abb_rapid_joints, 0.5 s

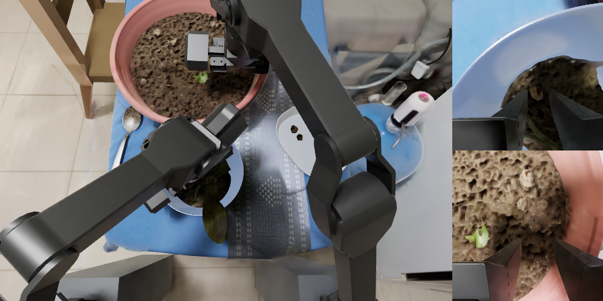R joints 25 133 133 -75 7 26, 466 -54 138, 28 -1 -96, -3 -100 0, 30. L joints -41 108 75 -58 -12 -80, 273 54 43, 11 17 -98, 63 -78 -6, 21. Camera 149 -16 632, 28 -3 -96, 0 -100 3
T_ROB_R: MoveAbsJ [24.9,132.7,132.7,-75.1,7.2,26.2], vmax, fine, tool0;
T_ROB_R: g_MoveTo 29.9;
T_ROB_L: MoveAbsJ [-41.4,108.4,74.7,-57.9,-11.6,-80.2], vmax, fine, tool0;
T_ROB_L: g_MoveTo 21.4;

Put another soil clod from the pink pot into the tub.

T_ROB_R: MoveAbsJ [24.4,133.7,128.5,-69.4,7.4,26.2], vmax, fine, tool0;
T_ROB_R: g_MoveTo 29.5;
T_ROB_L: g_MoveTo 22.0;
